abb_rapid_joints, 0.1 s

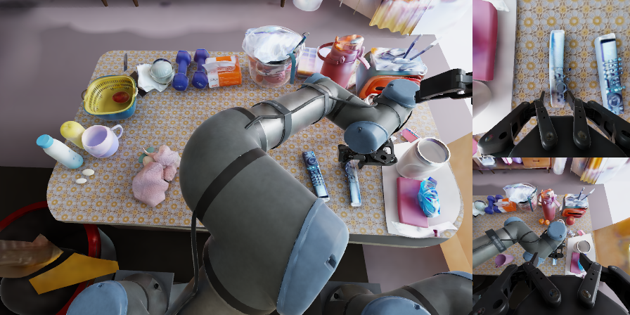R joints -72 -55 -113 -77 83 15, 374 -334 412, 44 1 -90, 0 -100 -1, 88. L joints -133 -137 -70 -69 85 136, 426 -338 18, -13 0 -99, 0 100 0, 50. Camera 78 5 757, 44 4 -90, 5 -100 -3
T_ROB_R: MoveAbsJ [-72.2,-54.9,-112.7,-77.2,82.7,15.2], vmax, fine, tool0;
T_ROB_R: g_MoveTo 87.6;
T_ROB_L: MoveAbsJ [-133.4,-136.5,-70.4,-68.7,84.5,136.3], vmax, fine, tool0;
T_ROB_L: g_MoveTo 50.2;

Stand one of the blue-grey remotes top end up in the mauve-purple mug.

T_ROB_L: MoveAbsJ [-133.3,-136.7,-70.8,-68.3,84.4,136.4], vmax, fine, tool0;
T_ROB_L: g_MoveTo 10.2;
